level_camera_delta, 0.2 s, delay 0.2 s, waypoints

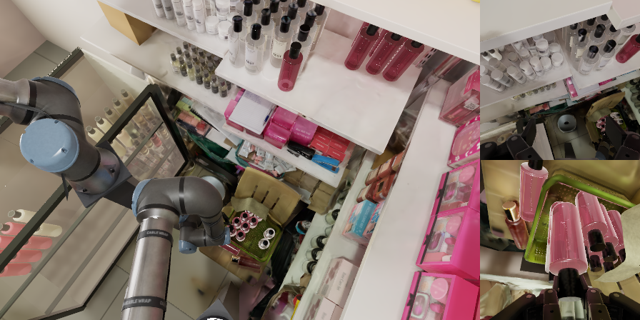R -48 1334 139, 68 72 -12, 17 0 99, 28. L -211 343 537, 35 89 29, 65 -1 -76, 88. Camera 645, 0 93 37, 100 0 0

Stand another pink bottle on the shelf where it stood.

R500462502500501500472
